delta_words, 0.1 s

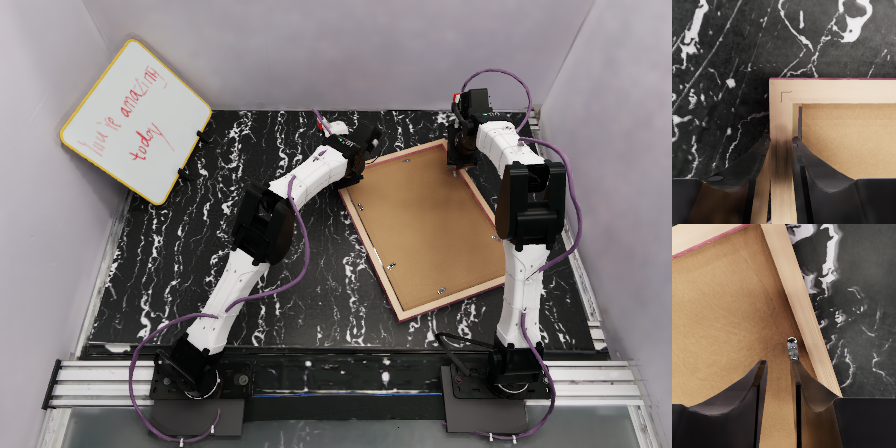R 311 906 727, -2 87 49, 100 2 0, 18. L 12 930 686, -20 80 56, 94 -2 35, 15. Camera 957, 0 86 51, 100 0 0

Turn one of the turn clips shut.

R right 3 down 31 near 2 tipnear 2 open 1 L left 1 down 2 near 1 tipnear 1 close 15
